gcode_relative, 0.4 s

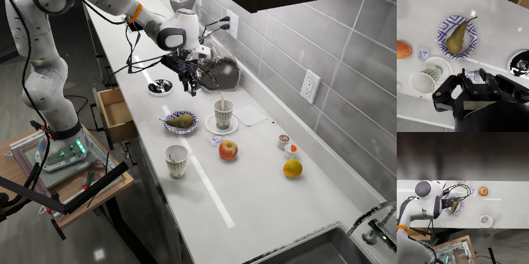R 495 -198 122, -1 -4 -100, 1 100 -4, 48. Camera -191 -1013 876, 49 54 -68, 74 -67 0

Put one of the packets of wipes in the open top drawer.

G91 G1 X-0.9 Y58.6 Z6.2 A-1.0 B0.2 C-2.4 S7.6
